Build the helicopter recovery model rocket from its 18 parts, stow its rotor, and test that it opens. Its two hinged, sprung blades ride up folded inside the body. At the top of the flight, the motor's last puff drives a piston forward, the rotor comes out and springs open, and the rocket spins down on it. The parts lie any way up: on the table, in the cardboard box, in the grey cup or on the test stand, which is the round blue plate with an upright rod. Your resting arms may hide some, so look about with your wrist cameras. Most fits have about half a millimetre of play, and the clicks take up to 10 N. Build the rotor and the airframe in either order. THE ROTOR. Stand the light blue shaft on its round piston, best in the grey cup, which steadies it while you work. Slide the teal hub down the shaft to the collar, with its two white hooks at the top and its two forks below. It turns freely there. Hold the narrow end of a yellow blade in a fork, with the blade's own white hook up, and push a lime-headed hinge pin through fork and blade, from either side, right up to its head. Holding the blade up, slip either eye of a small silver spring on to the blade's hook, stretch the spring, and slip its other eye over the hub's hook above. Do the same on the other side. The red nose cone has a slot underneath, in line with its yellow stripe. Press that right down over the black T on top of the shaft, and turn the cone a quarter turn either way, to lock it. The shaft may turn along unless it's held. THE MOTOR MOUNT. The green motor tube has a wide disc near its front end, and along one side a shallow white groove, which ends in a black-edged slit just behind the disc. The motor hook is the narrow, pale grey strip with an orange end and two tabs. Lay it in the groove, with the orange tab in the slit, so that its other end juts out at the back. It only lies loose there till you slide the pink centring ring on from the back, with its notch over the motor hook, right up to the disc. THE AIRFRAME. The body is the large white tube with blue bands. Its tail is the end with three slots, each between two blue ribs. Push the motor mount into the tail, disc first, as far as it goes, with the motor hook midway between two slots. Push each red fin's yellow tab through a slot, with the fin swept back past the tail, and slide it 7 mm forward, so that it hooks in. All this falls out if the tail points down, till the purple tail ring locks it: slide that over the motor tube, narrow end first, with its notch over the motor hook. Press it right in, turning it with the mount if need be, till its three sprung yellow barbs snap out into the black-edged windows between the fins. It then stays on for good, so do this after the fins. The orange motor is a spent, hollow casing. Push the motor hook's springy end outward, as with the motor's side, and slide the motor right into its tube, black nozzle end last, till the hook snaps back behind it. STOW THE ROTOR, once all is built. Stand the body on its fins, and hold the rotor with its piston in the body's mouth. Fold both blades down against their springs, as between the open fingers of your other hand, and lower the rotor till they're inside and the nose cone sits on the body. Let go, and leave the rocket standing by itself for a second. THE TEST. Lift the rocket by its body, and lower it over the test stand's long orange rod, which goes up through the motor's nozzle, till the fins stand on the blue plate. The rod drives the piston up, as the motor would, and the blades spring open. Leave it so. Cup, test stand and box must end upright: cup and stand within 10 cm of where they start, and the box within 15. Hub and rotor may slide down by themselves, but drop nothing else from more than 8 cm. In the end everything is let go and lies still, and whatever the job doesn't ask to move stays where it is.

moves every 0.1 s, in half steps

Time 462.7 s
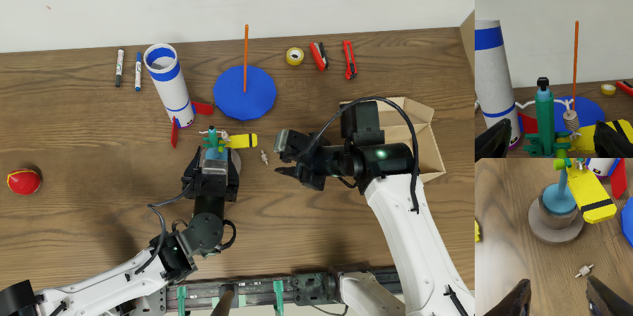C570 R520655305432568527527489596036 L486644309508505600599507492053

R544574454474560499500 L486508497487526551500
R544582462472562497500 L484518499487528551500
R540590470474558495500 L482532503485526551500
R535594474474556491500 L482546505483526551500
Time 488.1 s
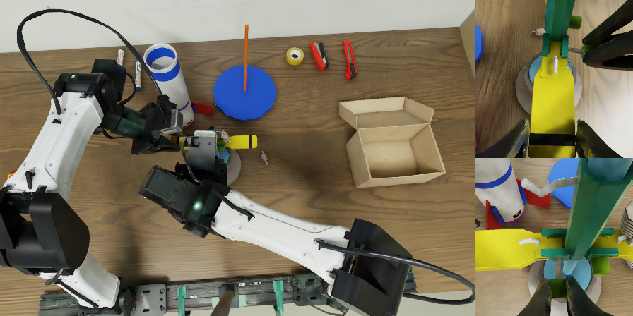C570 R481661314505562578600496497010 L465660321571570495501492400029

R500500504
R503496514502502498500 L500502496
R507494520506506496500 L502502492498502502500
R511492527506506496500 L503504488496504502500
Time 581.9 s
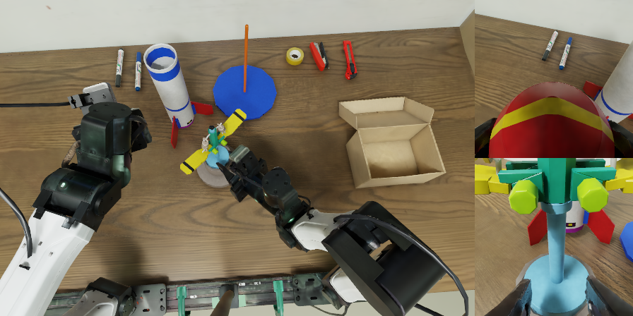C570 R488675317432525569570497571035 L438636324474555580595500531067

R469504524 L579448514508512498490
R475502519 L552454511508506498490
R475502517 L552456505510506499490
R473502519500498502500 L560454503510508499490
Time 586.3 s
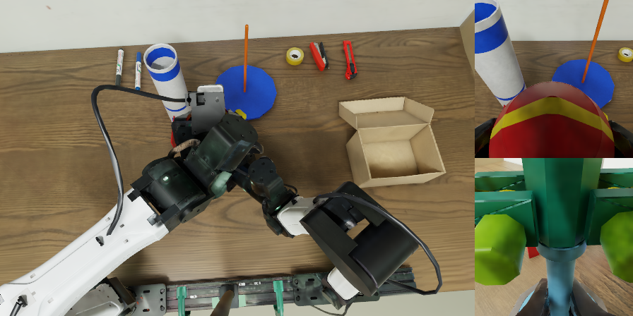C570 R482676323431524568569497572011 L485632323496550586600500504067

R500500498500500502490
R500500498500500500490
R500500498500500500490
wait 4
L496502500500502496490
L492504500500504494490
L496514498
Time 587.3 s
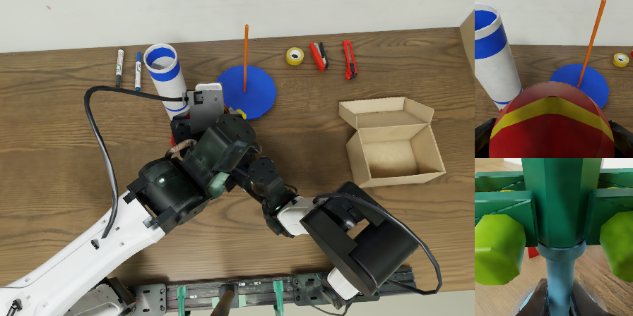C570 R482676323431524568569497572011 L485628323499547588600496503067

L498534496
L496548498492502506490
L496550498490502507490
L498542500492500506490
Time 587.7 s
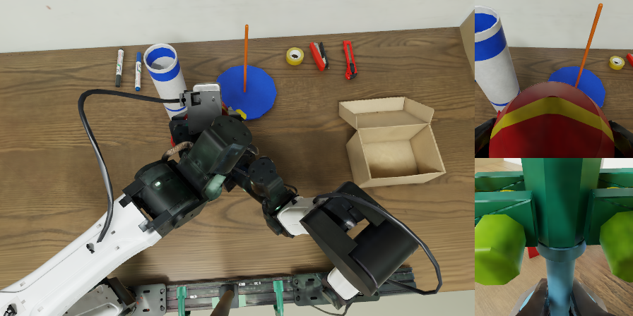C570 R482676323431524568569497572011 L485628323500547588600495502067

L498542500492500506490
L498542500492500506490
L498542500492500506490
L498536500492500506490
L500524502494500504490
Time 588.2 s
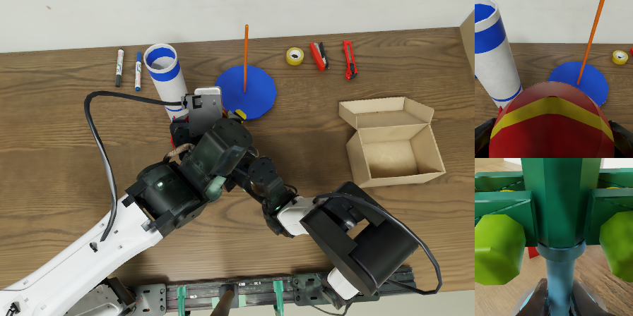C570 R482676322431524568569497572011 L485631322500548587600497502067

L500518502
L500516502
L500512502
L500506500
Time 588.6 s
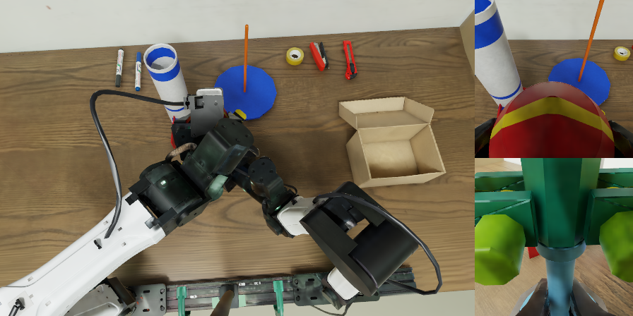C570 R482676322431524568569497572011 L485633323499550587600498502067

L498502500
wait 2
L500502498
L502504496
L502508496
L502508496
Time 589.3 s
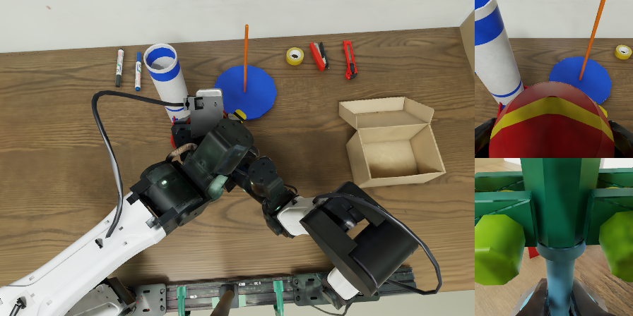C570 R482676322431524568569497572011 L484635322499551586600498503067

L502510496
L504508498
L504506498
L504508498
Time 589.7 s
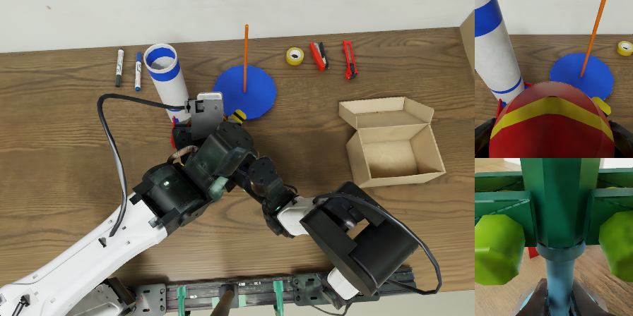C570 R482676322431524568569497572011 L484637322498551586600499503067

L504508498
L502510498
L502510498
L500510498
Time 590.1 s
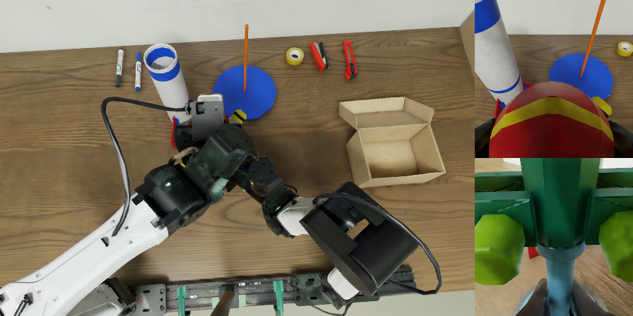C570 R482676322431524568570498572011 L485638323499550586600498503067

L500506498
L500506498
L500506498
L500506498
L500506496
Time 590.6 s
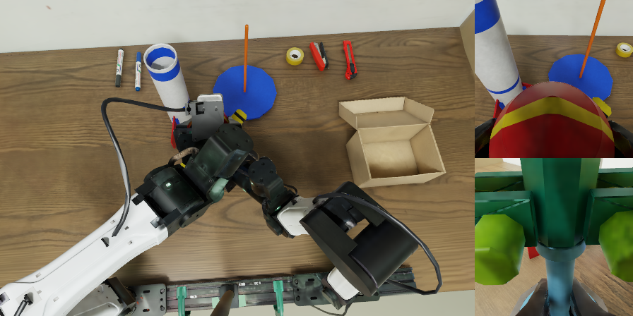C570 R482676323431524568570498571011 L485638323499550587600497503067

L500506496
L500506498
L500506498
L498502500
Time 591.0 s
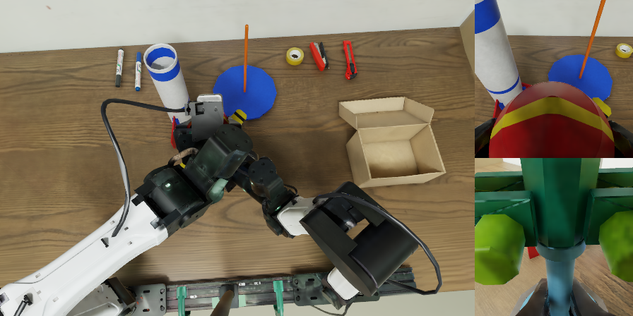C570 R482676323431524568570498571011 L485638323499550587600497503067

L494500502502502504490
L490502505500500506490
L484506507500498508490
L492506502500500506490
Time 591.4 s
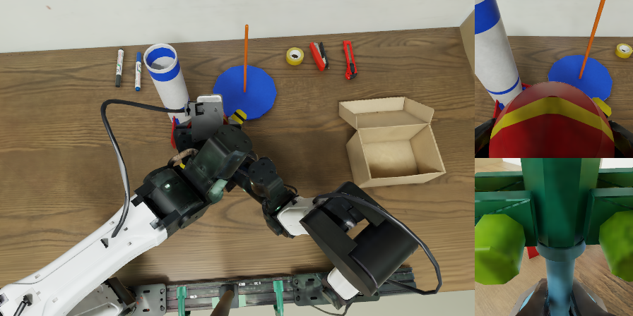C570 R482676323431524568570498571011 L485638323499549587600497502067

L502506494498500504490
L502506506
L503506516
L503506520
L499506516
L493508512496502502490
L493508512
L496506506
L498506500500500502490
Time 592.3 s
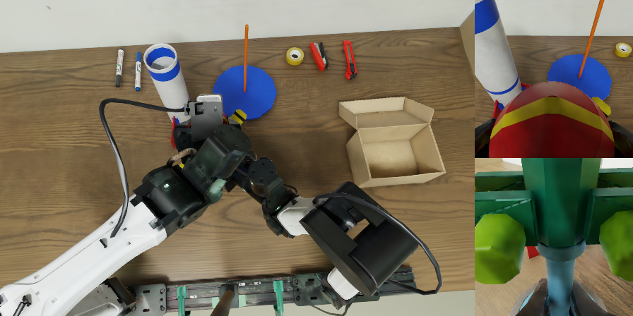C570 R482676323431524568570497571011 L485638323500550587600497502067

L500504496
L500506496
L500504498
L502504500
L502504500
L502504500
L502504500
L502504500
L502504500
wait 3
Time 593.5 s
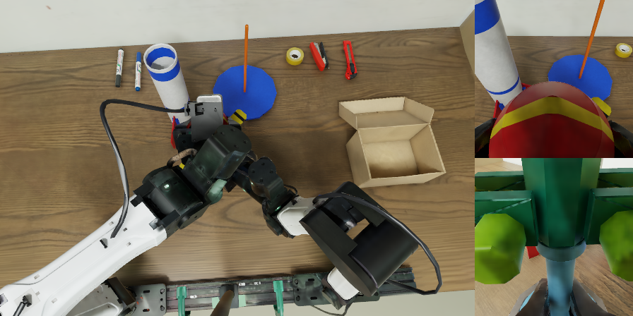C570 R482676323431524568570497572011 L485638322499549587600497502067

hold
hold
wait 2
L496500502500506500490
L490500503502512498490
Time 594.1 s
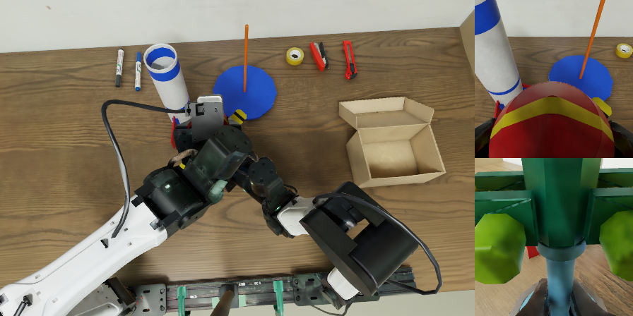C570 R482676323431524568570497571011 L485638323500549587600498502067

L492500502502526498490
L492500500500538500490
L496500500500548504490
L498500498502552508490
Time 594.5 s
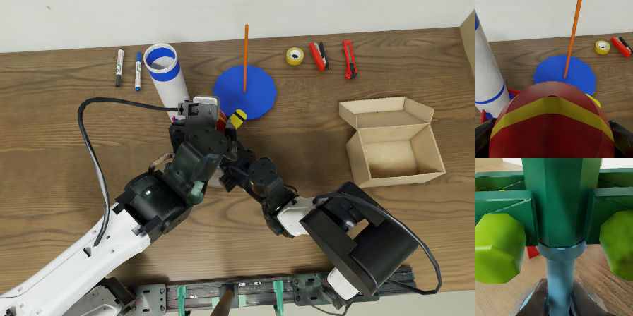C570 R482676323431524568570497571011 L485638323517548586598494483067

L498500498503554510490
L498498496503554510490
L498498496503554510490
L498498494506554508490
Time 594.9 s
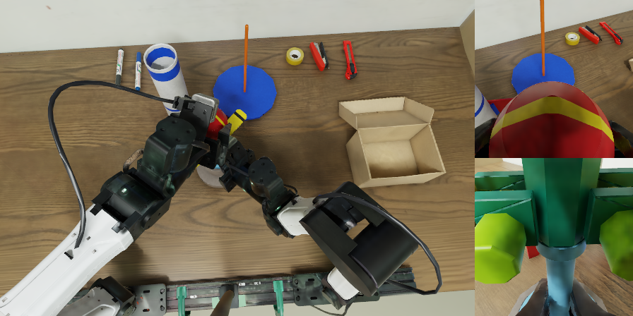C570 R482676323431524568570497571011 L485638323539548578590495458067

L502494498508554508490
L504492504508554508490
L504490504510554507490
L504486504510554505490
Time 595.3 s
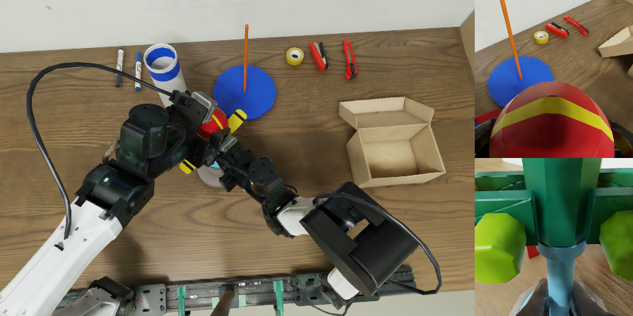C570 R482676323431524568570498571011 L486638322559548565575495435067

L502486502510554507490
L500486502512552507490
L500486502512552505490
L498486502514552505490
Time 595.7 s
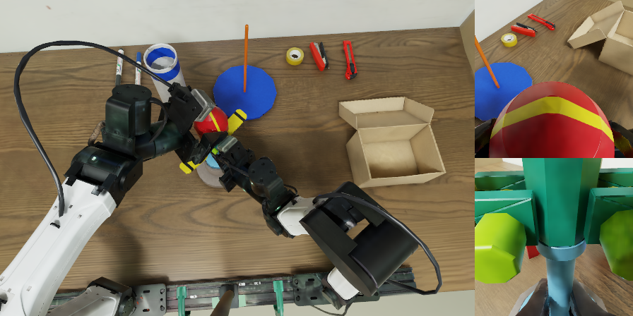C570 R482676323431524568570498571011 L487638322575548546555495417067

L498486502514552503490
L496486502516552503490
L496486502518552501490
L496486504518552501490
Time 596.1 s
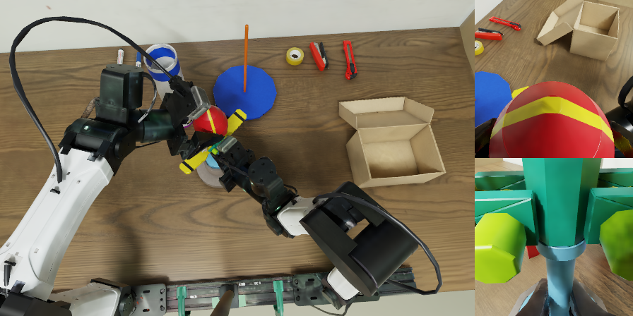C570 R482676323431524568570497572011 L487638322584548524531493405067

L500488502520552499490
L504486502524552497490
L504492500522540499490
L502496498520528501490
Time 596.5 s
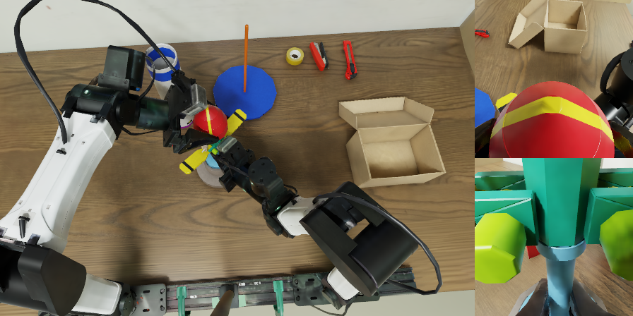C570 R482676323431524568570497572011 L487638321588547505509494401067

L502500498518518503490
L500500500512512503490
L500500502508506502490
L500500502506504502490
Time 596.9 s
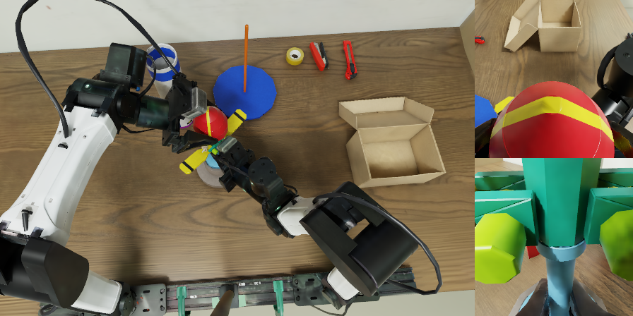C570 R482676323431524568570497572011 L487638321588547502504499400067

hold
hold
hold
hold
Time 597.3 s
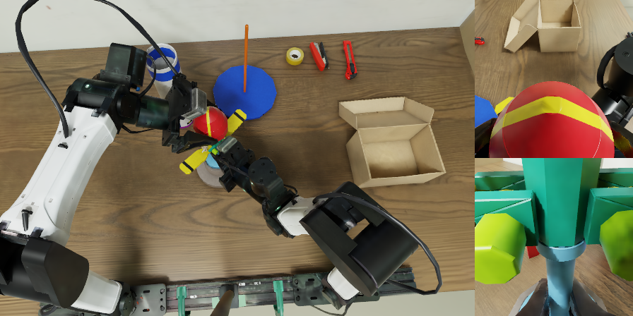C570 R482676323431524568570497572011 L487638320588547502503499400067

L500500504
R500500500500500502516 L500500504502500502525
R500500500500500502516 L500500504502500502525
R500500500500500502513 L498500504502500502521
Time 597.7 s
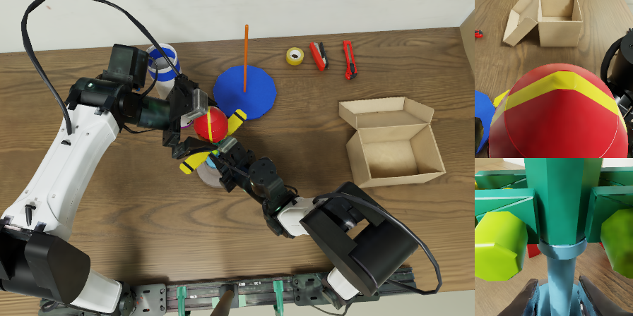C570 R482676322431524568570497572026 L486641321587549502504497400091

L502482498
L504474496506502494500
L504474496506502494500
R514502497498502500500 L499472490507498490500
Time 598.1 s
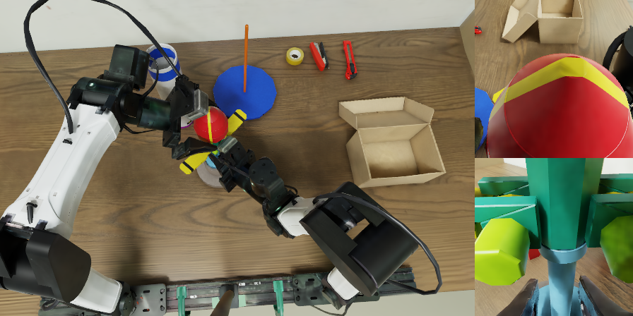C570 R482676322431524568569497572026 L486641321587550502504497400091

R530504492498504498500 L497470482505494484500
R541496476498502498500 L497474478503488480500
R540482470 L495484478497482478500
R529480479 L495494482491484482500
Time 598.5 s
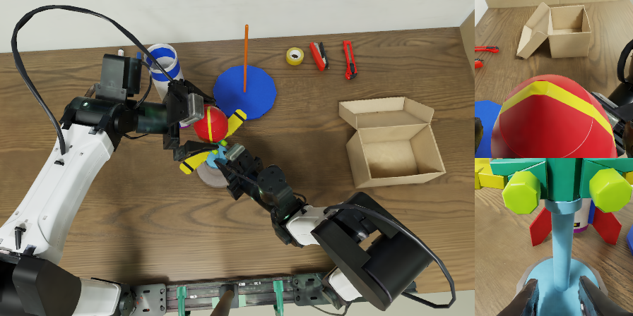C570 R486676317431525567569497572026 L487638321590542511509507401091

R523482483 L495500484485484481500
R523484485502500500500 L497502488487482481500
R518482491 L495502486485484485500
R512488499 L501504482483484485500
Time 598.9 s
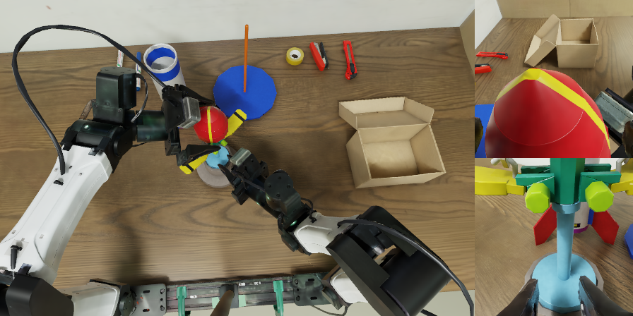C570 R489674314430524567569498573026 L487638320592534518516507402091

R510496503 L509506486489484485500
R510500505 L509512484487486489500
R508498504 L503512486485482487500
R506498504 L500508492491478484500
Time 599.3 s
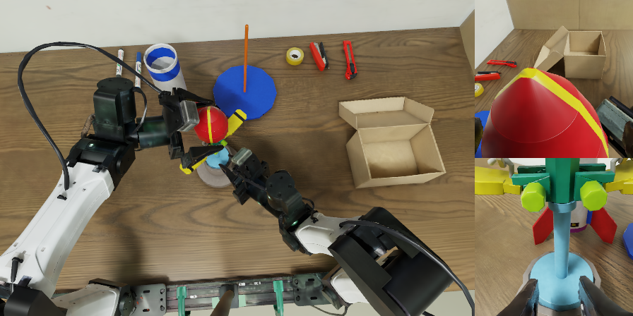C570 R489674314430524567569498572026 L487637320593526525524509403091

R504498502 L498508492489476479500
L496512492485474477500
L496514494483472475500
L494514496483470473500
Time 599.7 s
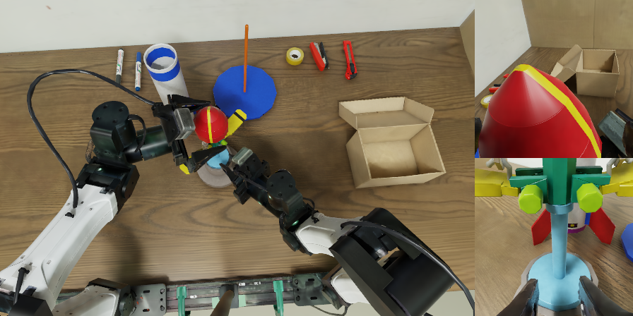C570 R490674314430524568569497572026 L488636319593512536534510407091

L492512498483466471500
L490514501484464469500
R498500502 L487512509483470475500
L487512517485476483500
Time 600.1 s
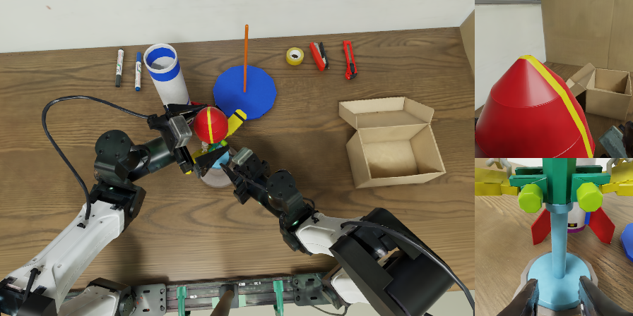C570 R490674314430524568569497572026 L487636319589501547546504412091

R496498502 L487510523489482487500
R496498504 L491514518490488491500
R496496504 L493524512488490495500
R496494504 L494522506490492497500
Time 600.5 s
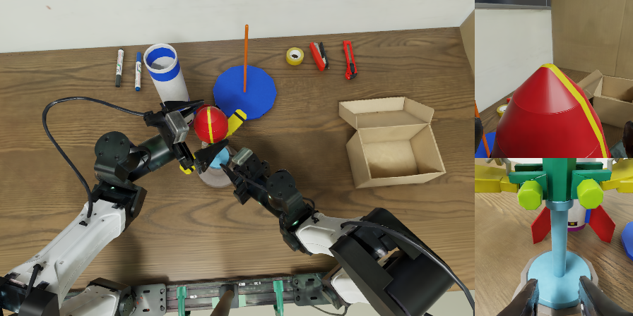C570 R490674314430525567569497572026 L486635321586498550550502414091

R496494504 L494520504492494498500
R496494504 L496520504492494498500
R496494504 L496520502492494498500
R496494504 L496518502492496498500
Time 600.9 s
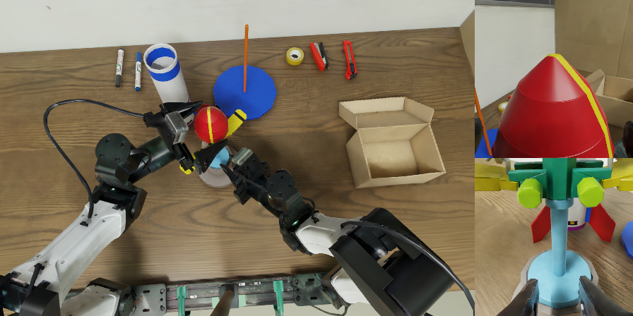C570 R490674314430525567569497572026 L486637321585498552552500415091

R496494504 L498510502
R496494504 L500504502
R498494504
R498496504
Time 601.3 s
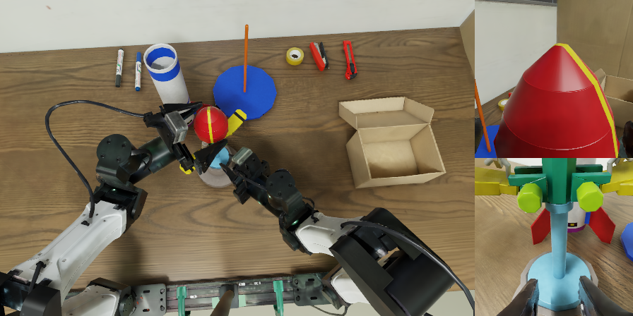C570 R490674315430524568569497572026 L486638322585499553553498415091

hold
hold
hold
hold
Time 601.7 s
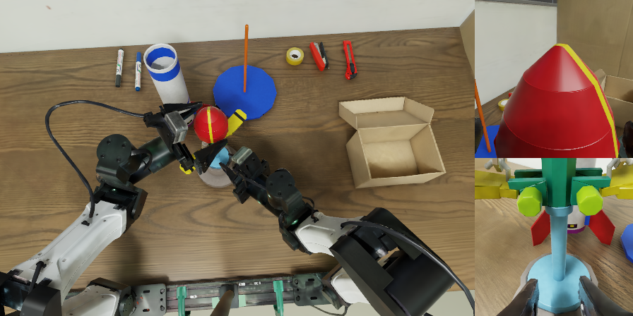C570 R490674315430524568569497572026 L486638322585499553553498415091

L500500498500500502460
L500500498500500502460
L500500498502500500460
L500500500502500500460
